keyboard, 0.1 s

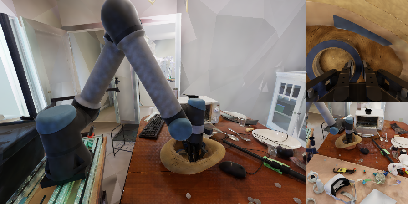R 177 450 508, -3 100 -6, 61 -3 -79, 19. Camera 492, -1 27 96, 100 5 0

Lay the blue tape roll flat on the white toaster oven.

> d1 r6 w1 x18
